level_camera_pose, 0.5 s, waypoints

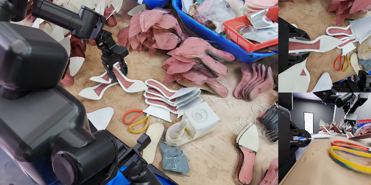R -159 1034 457, -63 25 74, 26 96 -10, 5. L -93 1011 741, 29 91 -29, -71 0 -70, 48. Camera 1038, 0 84 54, 100 0 0
R460759364437525574526596490005 L477753435529591471429500430048

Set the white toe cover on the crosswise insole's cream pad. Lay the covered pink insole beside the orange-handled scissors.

R465750363439525576527596490000 L477743433530591473434500425030
